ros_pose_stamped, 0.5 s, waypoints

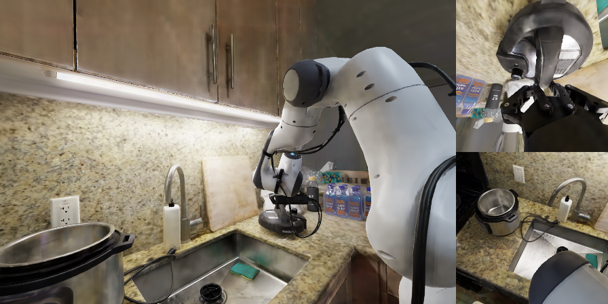R 514 -457 269, 42 -48 -77, 75 66 0, 27. Camera 35 401 541, 70 -71 1, -71 -70 -3
pose: {position: {x: 0.5138, y: -0.4571, z: 0.2689}, orientation: {x: 0.390, y: 0.856, z: -0.139, w: 0.309}}
gripper: {position: 0.0272}

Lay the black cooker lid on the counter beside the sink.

pose: {position: {x: 0.5106, y: -0.4665, z: 0.2512}, orientation: {x: 0.385, y: 0.857, z: -0.145, w: 0.310}}
gripper: {position: 0.0002}
